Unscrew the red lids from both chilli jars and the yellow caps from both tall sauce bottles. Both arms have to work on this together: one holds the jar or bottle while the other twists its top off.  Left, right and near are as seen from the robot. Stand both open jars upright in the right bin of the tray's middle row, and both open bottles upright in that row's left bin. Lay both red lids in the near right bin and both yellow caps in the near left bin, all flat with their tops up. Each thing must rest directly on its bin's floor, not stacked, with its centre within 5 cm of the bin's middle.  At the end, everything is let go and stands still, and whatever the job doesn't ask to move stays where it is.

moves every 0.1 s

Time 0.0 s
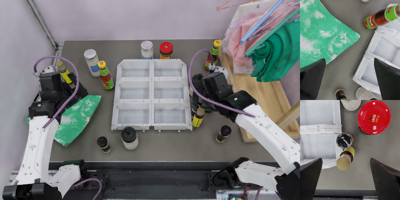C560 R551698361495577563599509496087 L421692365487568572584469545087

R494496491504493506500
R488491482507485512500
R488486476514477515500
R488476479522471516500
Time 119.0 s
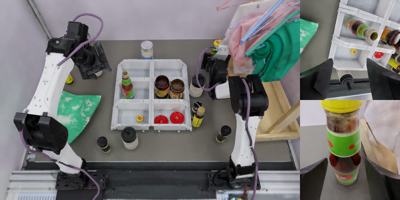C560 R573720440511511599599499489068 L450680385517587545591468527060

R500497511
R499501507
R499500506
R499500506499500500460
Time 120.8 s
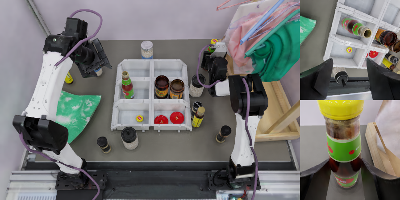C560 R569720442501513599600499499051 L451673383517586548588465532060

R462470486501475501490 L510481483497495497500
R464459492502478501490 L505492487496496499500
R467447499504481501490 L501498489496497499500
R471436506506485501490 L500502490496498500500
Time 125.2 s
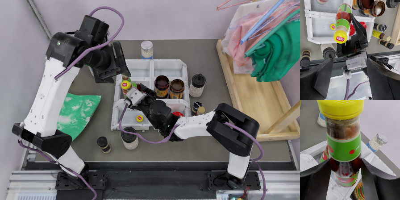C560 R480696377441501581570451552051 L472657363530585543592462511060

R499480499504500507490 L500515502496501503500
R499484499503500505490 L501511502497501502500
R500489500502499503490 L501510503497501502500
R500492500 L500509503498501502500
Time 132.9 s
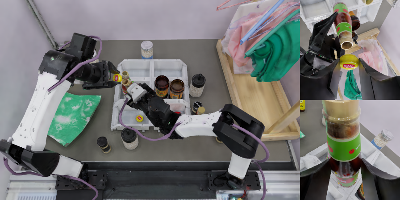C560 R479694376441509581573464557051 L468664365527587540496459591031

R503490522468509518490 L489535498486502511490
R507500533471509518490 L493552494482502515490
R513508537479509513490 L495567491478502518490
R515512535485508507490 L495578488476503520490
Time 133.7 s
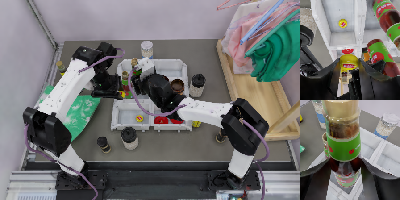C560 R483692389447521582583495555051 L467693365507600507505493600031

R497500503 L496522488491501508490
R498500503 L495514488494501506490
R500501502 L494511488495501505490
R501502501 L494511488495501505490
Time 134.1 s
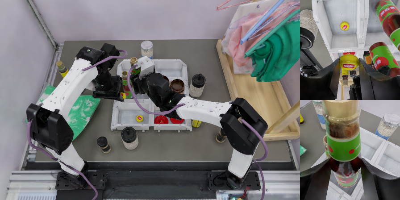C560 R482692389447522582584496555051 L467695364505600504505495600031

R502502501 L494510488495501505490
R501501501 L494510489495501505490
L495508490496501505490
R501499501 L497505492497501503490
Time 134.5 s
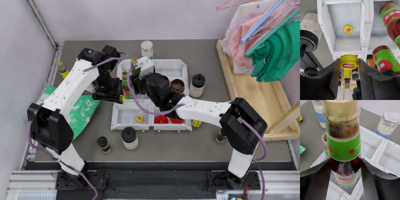C560 R482693389448523582584496554051 L466697362502600501506499600031

R501498501 L498503495
R500498501 L499502498
R500498500
hold
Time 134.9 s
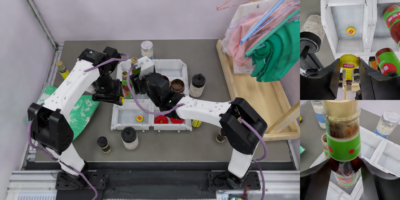C560 R482693390449523583584496553051 L466698361501600500506500600031

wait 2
R498506502501500501490
R497513504502500502490
R496526504502500503490
R497536503502500503490
R501546500
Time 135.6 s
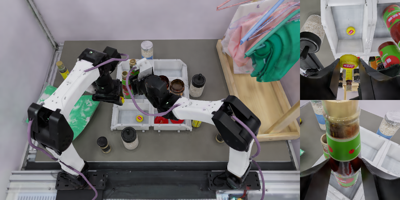C560 R480698391448520583585497553051 L466698361501600500506500600031

R505553497500500500490
R507550496499500499490
R507542496499500499490
R507532496
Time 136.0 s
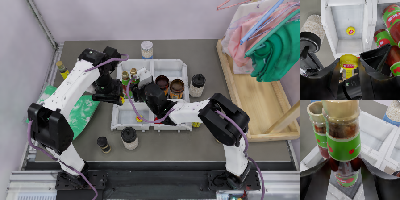C560 R480712391449523583584496553051 L466698361501600500506500600031

R507525497
R508524496500500500490
R509527495499500498490
R510523495
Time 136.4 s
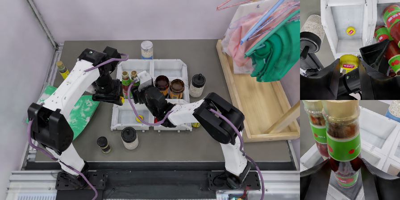C560 R480716391449521583585496553051 L466698361501600500506500600031

R510520495
R510516495
R509513495
R509514495499500498518
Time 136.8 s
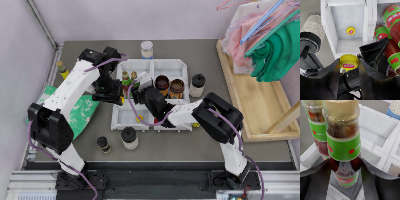C560 R480716391449521583585496553051 L466698361501600500506500600031

R510514495499500498518
R509513496498500498518
R509520495496500495500
R510528493493500491500
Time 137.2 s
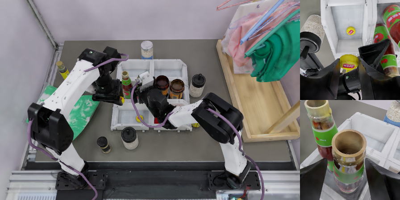C560 R480714391448515584585499553069 L466698361501600500506500600031

R509526494493500491500
R506522496494499492500
R505514497495499493505
R503505497496499495505
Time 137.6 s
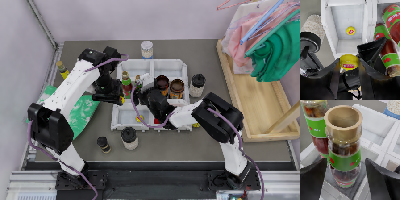C560 R482717391449520584585497553071 L466698361501600500506500600031

R501502497497499496500
R499498497498499498500
R499496498
R498495498
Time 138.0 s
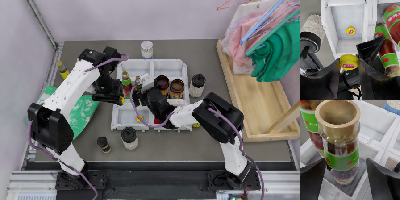C560 R483719390450523583585496553073 L466698361501600500506500600031

R498494498
R498494498
R498494498
R497496499
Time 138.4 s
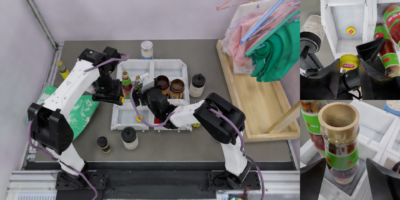C560 R483718390450523583585496553073 L466698361501600500506500600031

R497499499
R497500499
R497500499
R497499500
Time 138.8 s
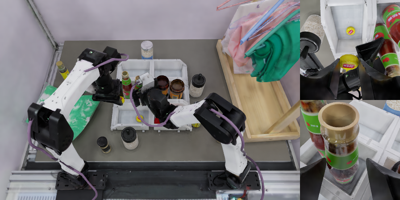C560 R483718390450523583585496553073 L466698361501600500506500600031

R497498500
R497499500
R498498500
R498499500
R498499500
R498499500
R503494493
R508489487
R515486478500501499500
R521488472498501497500
R526483470497502495514
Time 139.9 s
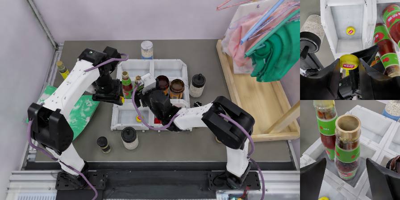C560 R484710384447521582584497554075 L466698361501600500506500600031

R528478472495503493514
R539471474495506494510 L505509506503501499490
R547468476496509494500 L510519512506501497490
R564476478496514495500 L515538510506503497490
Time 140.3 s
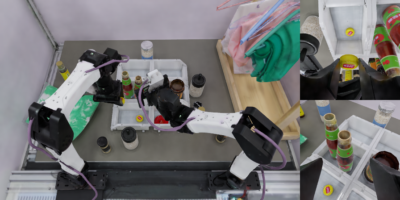C560 R492692378449518584585497552086 L466702362501600501506499600031

R576487480495517494500 L519551507506505497490
R586504482494518493500 L518554504505505498490
R591514486494519493500 L515552504505504498490
R593522490494519493500 L510548507504502498490
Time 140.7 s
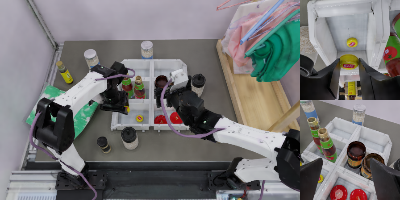C560 R514682372460517590591498541086 L469719361501600501510499599031

R591526491493520493500 L506548507504501498490
R577528490494517494500 L504543505503501498490
R565529489494514495500 L502540503502501499490
R547531492494511495500 L502531503
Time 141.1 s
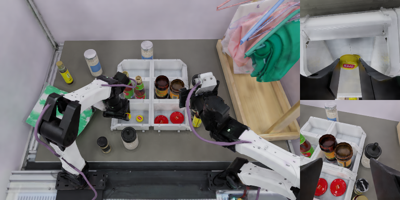C560 R536681369474515595597499526086 L469733360501600500511500599031

R535531495494509495500 L502525503502500499490
R520529498493506495500 L500519500501500500490
R512529499493504495500 L499516498499500500490
R509526500494504495500 L499510497
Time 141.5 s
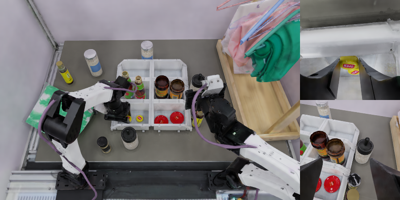C560 R541683368478516596597498523086 L469739360501600500511500599031

R509525500494503496500 L499506498
R509524500495503496500 L499502498500501500514
R508524500495503496500 L499501499500501500513
R506521500495503496500 L499501498500501500512
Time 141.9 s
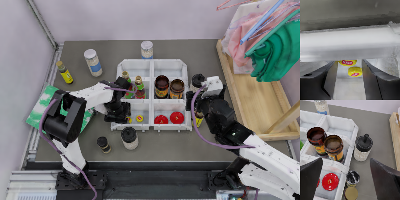C560 R542687368479519596598497522086 L469740360501600500511500599042

R504513501497502498500 L499501498
R503506501 L499501498
R502502501
hold
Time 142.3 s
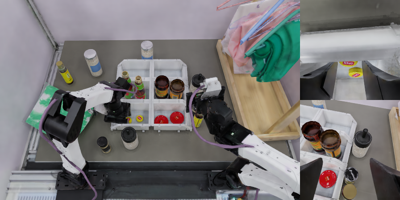C560 R543690368481522596598495521086 L469740359501600500511500599043

R500497500
R500497500
R500497501
R500497500
R500497500
R499497500
R499497500
R500498501
R499498501
R499498500
R499498500
R499498500
R499498500
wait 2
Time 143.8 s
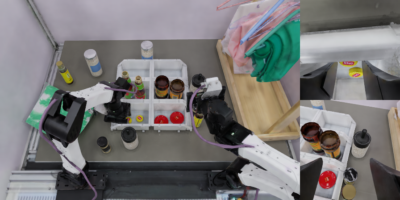C560 R544689368482522596598496520086 L469740359501600500512500599043

L498488494498500501500
L496477489495500502500
L496464488495499503500
L495452489495499503500
L495445489495499502500
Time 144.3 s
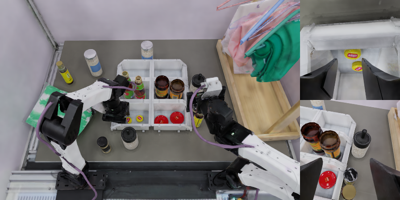C560 R544689368482522596598496520086 L468734357499600496511504599043

L496443493
L486441490497498501500
L474439486496496501500
L462430486496496501540
